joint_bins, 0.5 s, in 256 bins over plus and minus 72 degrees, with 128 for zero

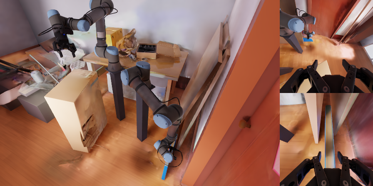R joints -182 -201 -70 -16 120 -120, -9 -641 170, 53 23 -81, 39 -92 -1, 62. L joints 111 -82 -111 -53 121 278, -471 33 1133, -14 -63 -76, -91 -21 35, 88. Camera -721 -981 1541, 53 58 -62, 74 -67 0

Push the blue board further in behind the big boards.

123 139 122 121 124 132 122 128 128 128 128 128 128 255
